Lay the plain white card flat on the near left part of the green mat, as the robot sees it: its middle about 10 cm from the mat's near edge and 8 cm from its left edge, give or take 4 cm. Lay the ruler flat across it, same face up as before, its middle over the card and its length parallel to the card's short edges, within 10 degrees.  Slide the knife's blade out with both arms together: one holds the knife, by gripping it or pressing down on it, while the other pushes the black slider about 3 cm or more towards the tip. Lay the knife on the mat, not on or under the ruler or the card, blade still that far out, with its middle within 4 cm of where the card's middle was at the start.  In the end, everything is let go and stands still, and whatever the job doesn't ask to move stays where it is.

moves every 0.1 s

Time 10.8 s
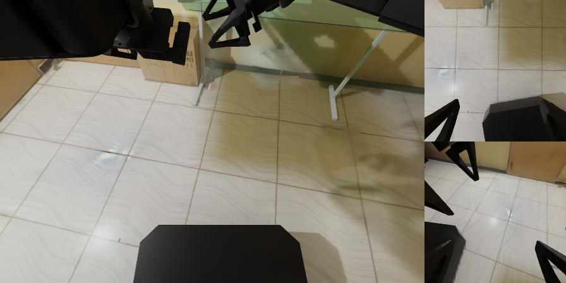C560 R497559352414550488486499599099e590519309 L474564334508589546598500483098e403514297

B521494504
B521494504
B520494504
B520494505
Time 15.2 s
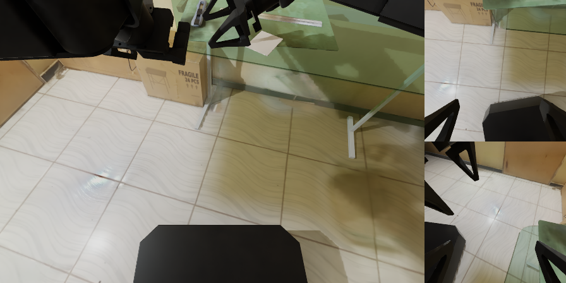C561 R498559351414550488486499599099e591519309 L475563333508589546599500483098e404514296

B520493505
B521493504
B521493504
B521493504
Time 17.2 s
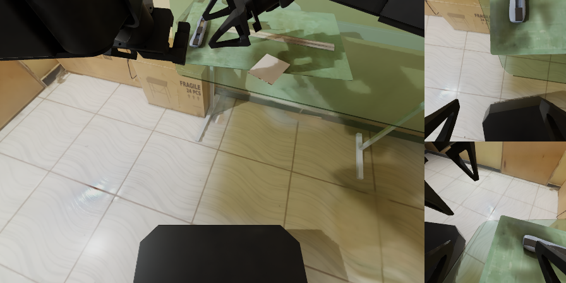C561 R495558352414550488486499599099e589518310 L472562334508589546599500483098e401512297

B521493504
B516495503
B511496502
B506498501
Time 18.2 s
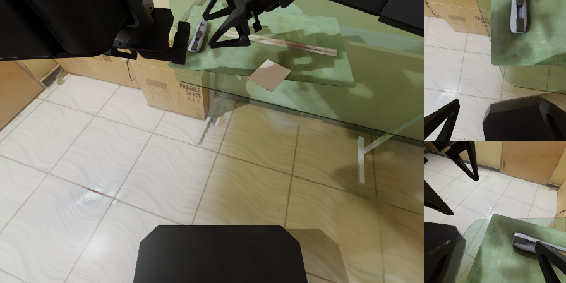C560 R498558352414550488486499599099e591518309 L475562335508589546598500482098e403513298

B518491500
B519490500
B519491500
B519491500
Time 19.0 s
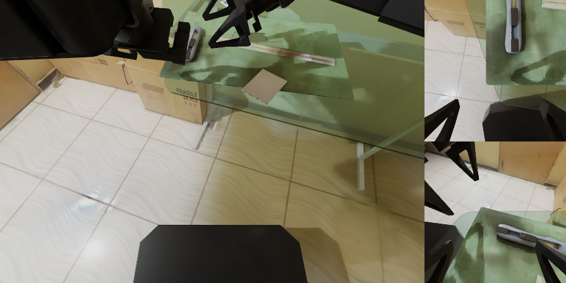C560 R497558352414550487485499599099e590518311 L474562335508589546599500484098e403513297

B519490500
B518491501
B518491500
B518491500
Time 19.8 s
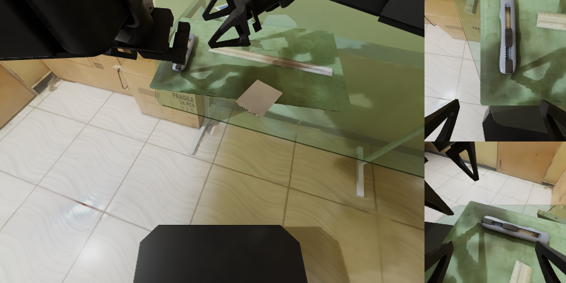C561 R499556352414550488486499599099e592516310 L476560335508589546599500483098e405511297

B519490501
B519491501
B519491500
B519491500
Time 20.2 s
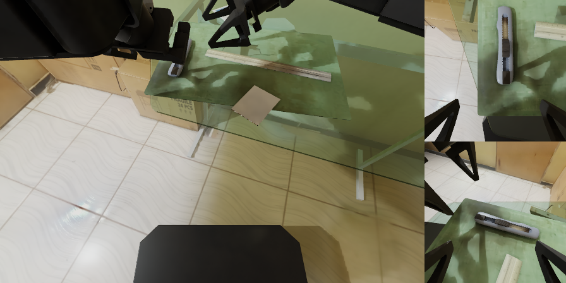C560 R498558351414550489487499599099e591518308 L475562334509589546598500482098e404513297

B519491500
B518490500
B518490500
B518490500
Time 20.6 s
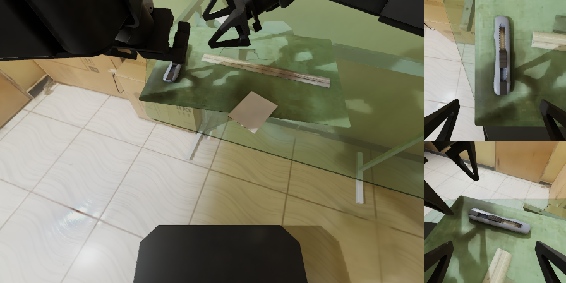C560 R495558351414550489487499599099e588518308 L472562333509589546598500482098e401513296

B519491501
B519491500
B515493500
B510495500
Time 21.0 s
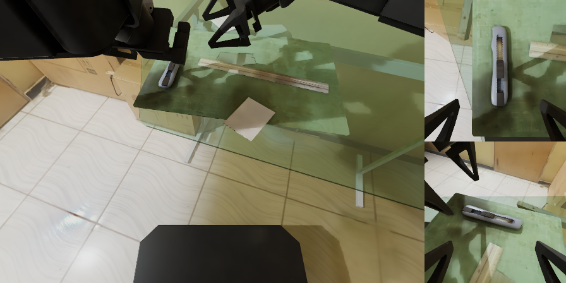C560 R498560351414550487485499599099e592520309 L475564333508589546599500484098e404514295

B506497500
hold
hold
hold
hold
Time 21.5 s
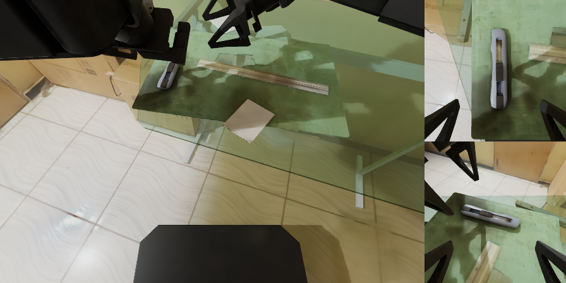C560 R498560351414550487485499599099e592520309 L475564333508589546599500484098e404515295

R490505494500500500460 L500512499500500501460
R480510489500500500460 L500525499499499501460
R473514480499497500460 L500530497498499501464
R473515478498496500460 L502531494497500500485
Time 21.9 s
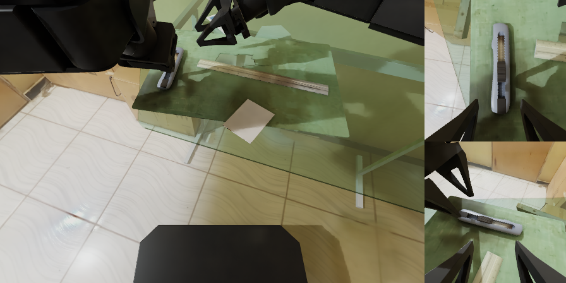C560 R492562349414550489487500599042e590522310 L475570333507588546599501485050e405518295

R479512484499498500460 L502522497
R488508490500499499465 L502515498
R491507489499498499484 L501514498
R490507490 L501513500
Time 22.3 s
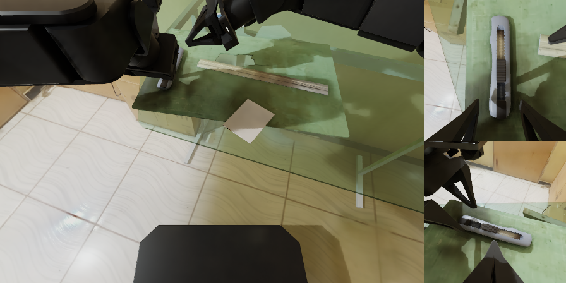C560 R487564346414550488486500599000e587523311 L475573333507588547599500484049e405522295

R490508490 L501515498
R491508490 L500513499
R493507491 L500513499
R495506493 L500514500
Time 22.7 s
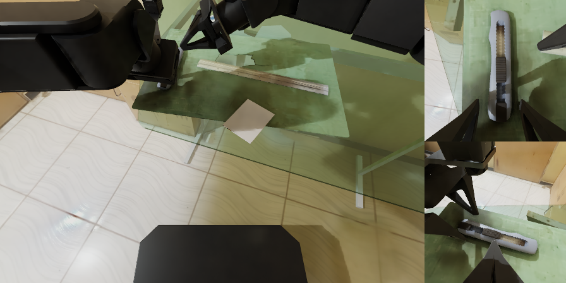C560 R484566345414550488486500599000e586524311 L475576332507588547599500484049e405524295

R497505494 L500515499
R498504495 L500514499
R499504495 L500511499
R499504495 L500509499
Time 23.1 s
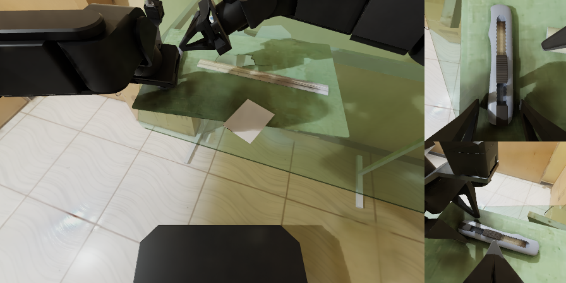C560 R484566344414550488486500599000e586524311 L475578332507588546599500485049e405525295

R499504495 L501507499
R499503497 L501507499
R500502499 L501507499
R499500499 L501507499
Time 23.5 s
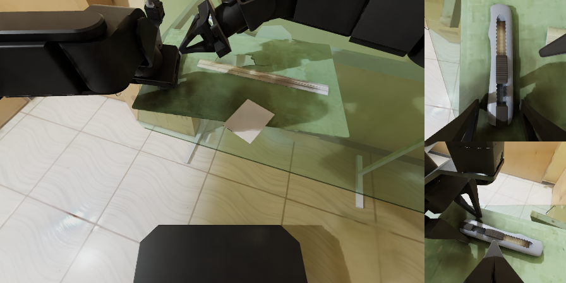C560 R484567344414550487485501599000e586525311 L475578333507588546599500485049e405525295

L500506499
L500505499
L500505499
L500505499
L500505499
L500505499
L500505499
L500505499
L500505499
L500505499
L500505499
L500503499
L500501499
L500501499499500501460
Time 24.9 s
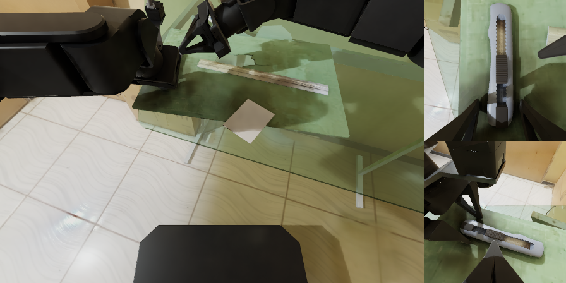C560 R484567343414550487485501599000e586525311 L475578333507588546599500485043e405526295

L500501499499500500460
L500499498499500500463
L499498498499500500471
L500498499499500500471
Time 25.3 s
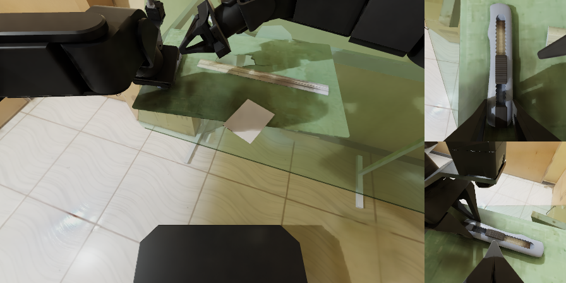C560 R484567343414550487485501599000e586525311 L475578333507588546599500485029e405526295

L499498499499500500471
L500498499
L499498499
L499498499
L499498500
L499498500
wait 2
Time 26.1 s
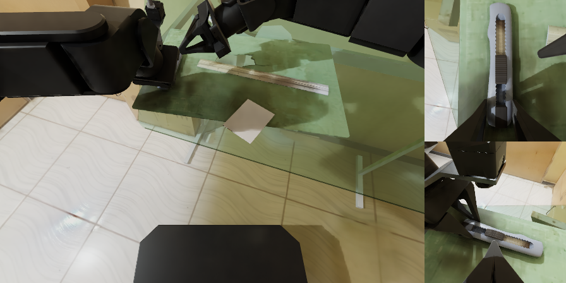C560 R484567343414550487485501599000e586525311 L475578332507589546599500485030e405526295

R492504499
R484508497
R485508496
R491509498
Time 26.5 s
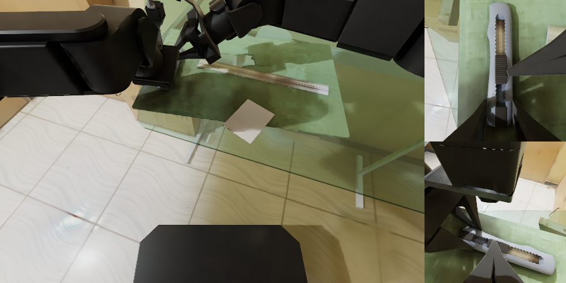C560 R479569341415550485484501599000e582527312 L475578332507589545599500485029e405526295

R496509503
R497511503
R497511503
R499509504
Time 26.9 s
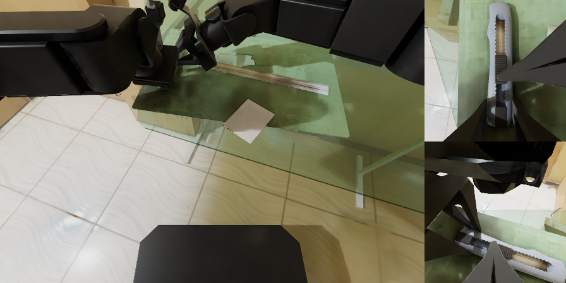C560 R476573340415550485483501599000e580529312 L475578332507589545599500485029e405526295

R501508506
R502506506
R502507505
R502510505
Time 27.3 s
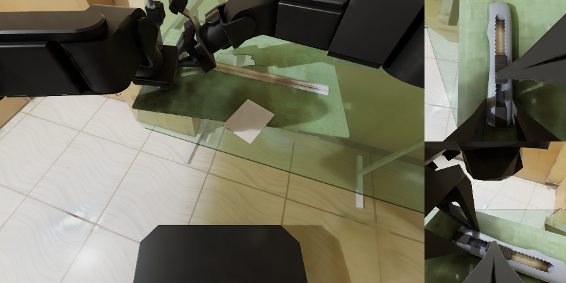C560 R476574340414549485483500599000e580530312 L475578332507589545599500485029e405526295

R502509504
R502509504
R502509504
R502509504
R502509504
R502509504
R503509504
R503508504
R503509504
R503508504
R503508504
R503508504
R503508504
R504508508
R504508513
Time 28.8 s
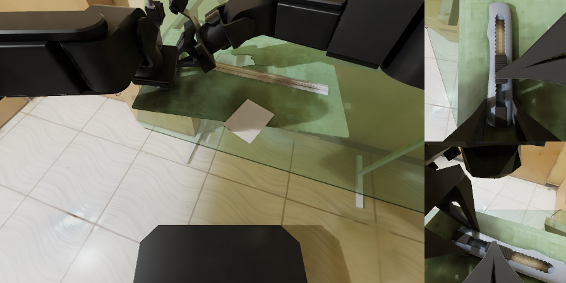C560 R476574341414548484482500598000e579530312 L475578332507589545599500485030e405526295

R505507519
R506507523501503498500
R507507524501503498500
R507507522501503498500
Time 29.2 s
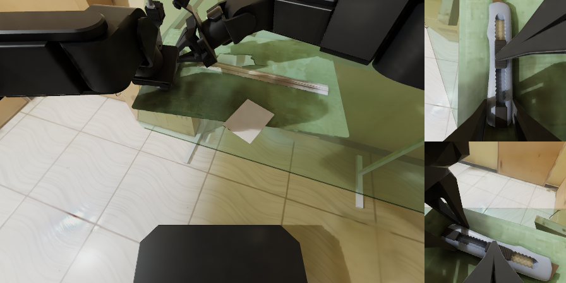C560 R477574346413547484482501598000e576530313 L475578332507589545599500485030e405525295

R506507519501503497500
R506507516501502497500
R506507515500502497500
R506507516500503497500
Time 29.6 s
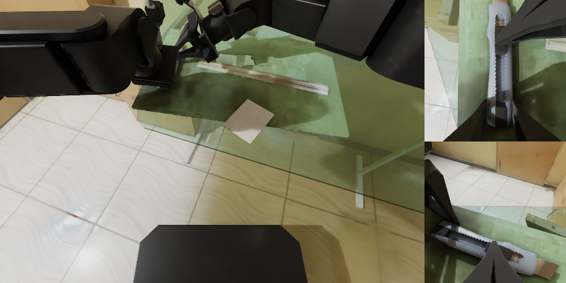C560 R477574349413547484482500598000e574529314 L475578332507589545599500485030e405525295

R506507513501503497500
R505507512501502498500
R506507513501501497500
R506507515500502497500
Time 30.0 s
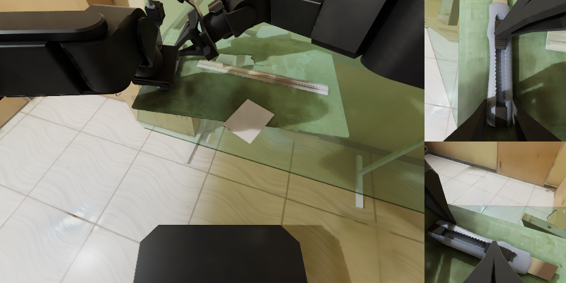C560 R477574351413547483481501598000e572529314 L475578332507589545599500485030e405525295

R506507514501504497500
R508507512501504497500
R509507510501503497500
R508507508501502497500
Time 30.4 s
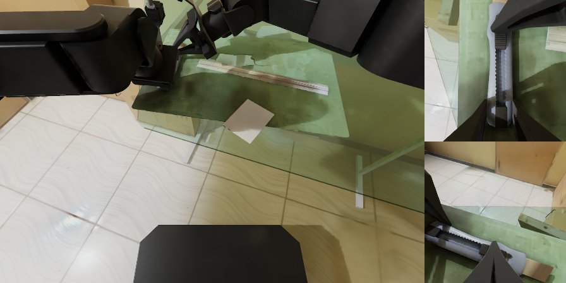C560 R477574352413547484482500598000e570528314 L475578332507589545599500485029e405525295

R509507509501503497500
R509507509501503497500
R509507508500503497500
R508507508500502497500
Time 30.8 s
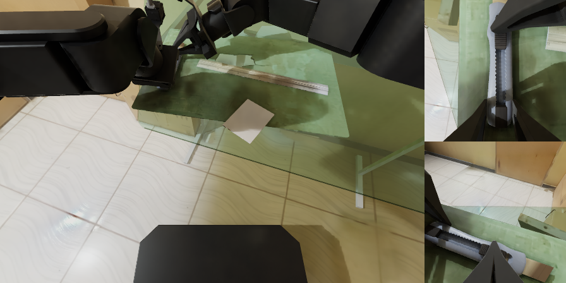C560 R477574352413547484482500598000e570528314 L475578332507589545599500485029e405525295

R508507508501502497500
R509507509501503497500
R509507508501503497500
R508507507501502497500
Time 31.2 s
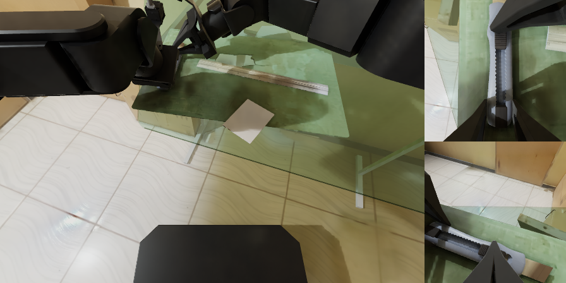C560 R476574352413547484482500598000e570528314 L475578332507589545599500485029e405525295

R507507506500502497500
R508507507500502497500
R509507507500502497500
R505500506501502497500
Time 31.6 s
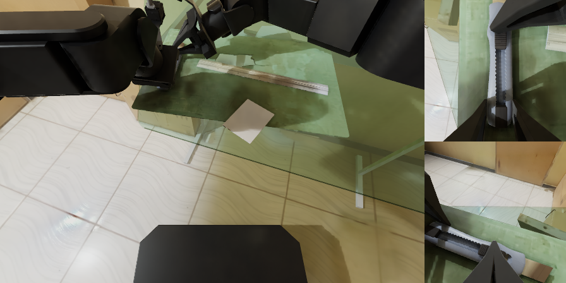C560 R476574352413547484482501598000e570528314 L475578332507589545599500485029e405525295

R501492505501503497500
R515486504503499494500
R529481500505495492500
R531479504506496493500
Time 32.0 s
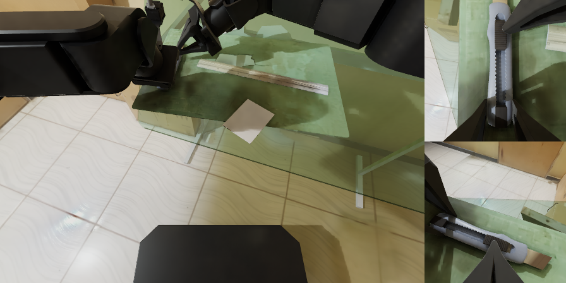C560 R481573352419556483479499598000e572524314 L475578332507589545599500485029e405525295

R532478500507495493540 L495485501
R530482489508492489540 L490471502
R519484489506493493540 L490474505
R518485487506494494540 L486481504
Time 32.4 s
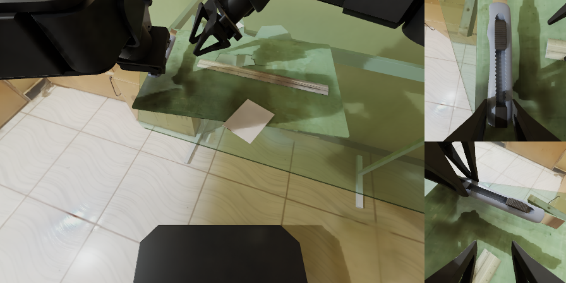C560 R490569349427566481472495596041e578517313 L472571334506589546599501486029e403519294

R519491482507492490540 L482487500
R523491472509489487535 L483487502
R522488473510489487518 L491490503
R520490469509488487507 L503498499
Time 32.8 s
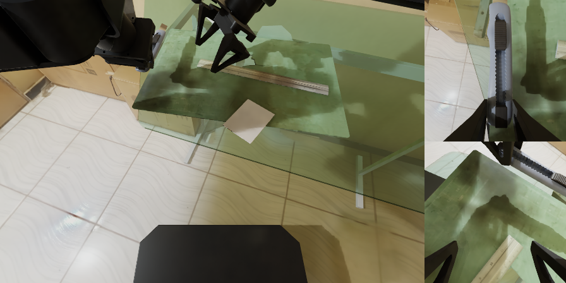C560 R498569340444580481458492590088e584509311 L466568334506589545599501486029e398517289

R520493469508489487500 L504499498
R520493469508489488500 L504499498
R521492468508489488500 L504499498
R521492469509489487500 L504499498
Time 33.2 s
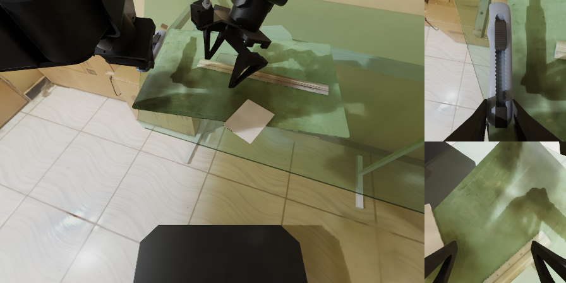C560 R506570329463592485444492582089e586501309 L467568334506589545599500486029e398517289

R520492467508489487500 L503499498
R520492467508489488500 L502500499
R520493469507489488500
R514493479504493493500
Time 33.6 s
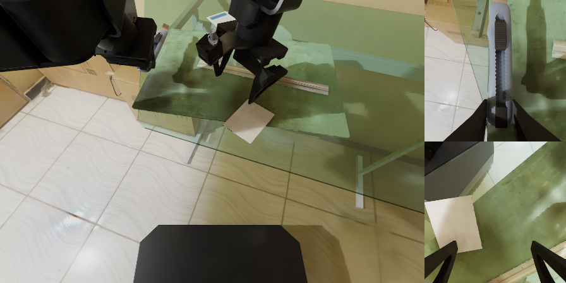C560 R513569317481598490432495573089e587493307 L467568334507589545599500485029e398517290

R511493483504494494500
R513495484505495493500
R512494482504494493500
R509493485503495495500
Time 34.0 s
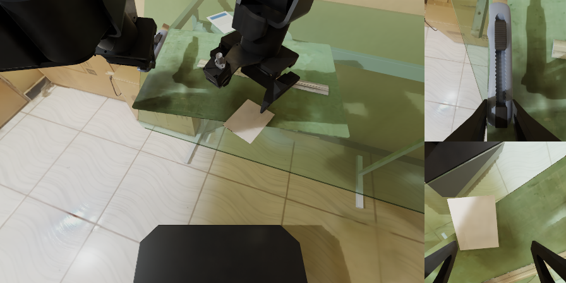C560 R517569312491599495427497569089e587489305 L467568334507589545599500485029e398517290

R507494489503496496500
R506494490503496497500
R505494491502497497500
R505494492502497497500
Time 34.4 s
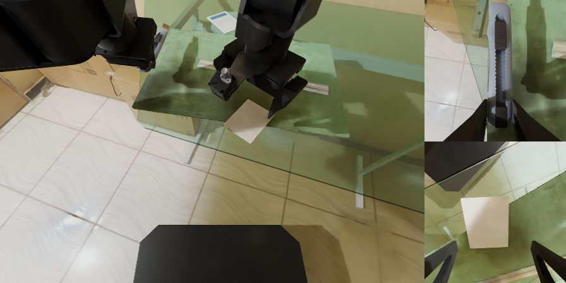C560 R520569309496600497425499566089e586487304 L467568334507589545599500485029e398517290

R504494493503497497500
R504494492503497497500
R504494493502497498500
R502494496
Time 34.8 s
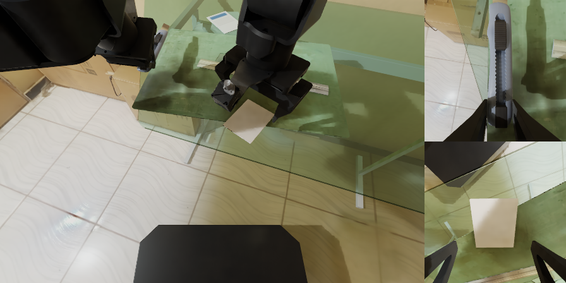C560 R521569307500600499423500564089e585485304 L467568334507589545599500485029e398517290

R501494499
R500494500
R500494500
R500495500
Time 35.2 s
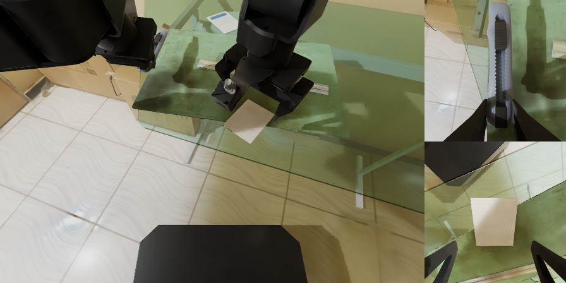C560 R521568307500600500423500563089e585484304 L467568334507589545599500485029e398517290

R500497499
hold
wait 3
R504508505
R507516509
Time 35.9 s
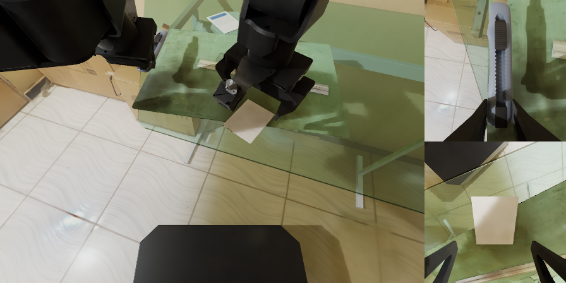C560 R521568307500600501422499563089e585484303 L467568334507589545599500485029e398517290

R505515508
R504516507
R503514508
R503515507
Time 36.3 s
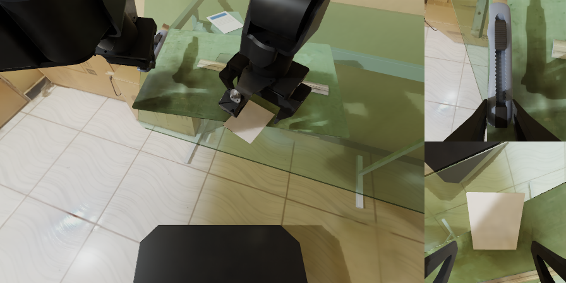C560 R523573309500600501421500562089e586488305 L467568334507589545599500485029e398517290

R502513505
R501511505
R501510504
R501509503
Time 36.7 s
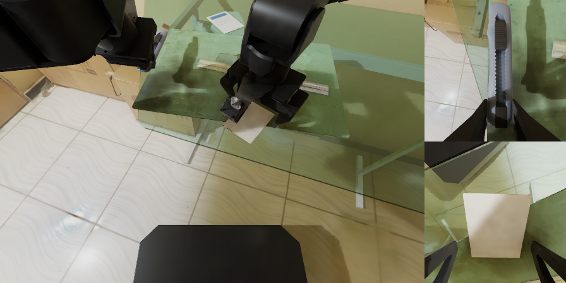C560 R523577309501600500421500562089e587492306 L467568334507589545599500485029e398517290

R501509504
R501510504
R501508503
R501505503
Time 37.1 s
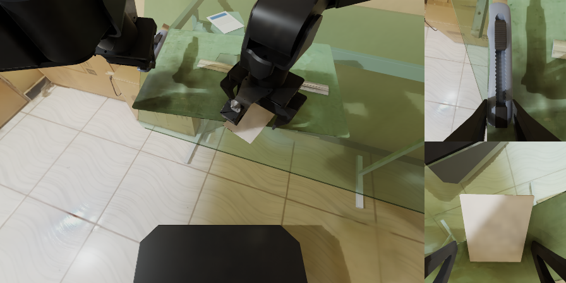C560 R523579309500600501421500562089e587493307 L467568334507589545599500485029e398517290

R501505503
R501505503
R501505503
R501505503
R501505503
R501505503
R501505503
R501505503
R501505503
R501505503
R501505503
R501505503
R501503503
R501501503
R501501503499501500465
